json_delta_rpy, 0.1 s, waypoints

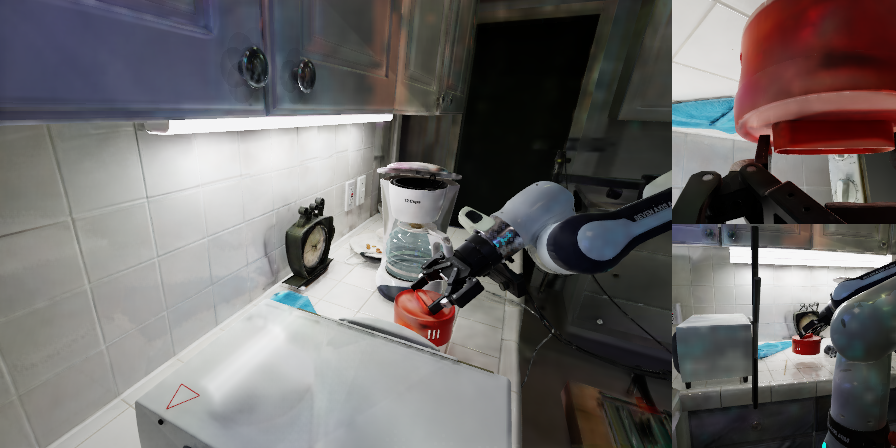R 474 -64 123, 60 48 -64, -61 79 2, 75. Camera 394 537 492, 39 -85 -34, -90 -43 3

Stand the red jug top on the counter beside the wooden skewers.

{"arm": {"position": {"x": -0.1, "y": -2.6, "z": -36.3}, "rotation": {"roll": -0.9, "pitch": -0.4, "yaw": 0.1}, "grip": 0.42}}
